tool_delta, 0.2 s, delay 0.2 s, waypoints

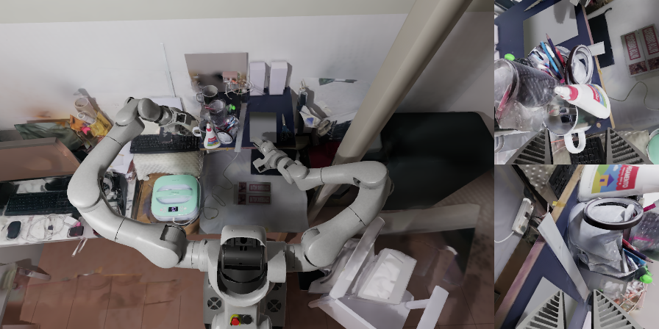R 39 1157 790, -45 45 77, -40 -87 28, 28. L -253 1030 784, 35 85 40, -15 47 -87, 58. Camera 1597, 0 87 49, 100 0 0

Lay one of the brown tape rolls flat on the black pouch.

R550495500500500500502 L500499500500500501502
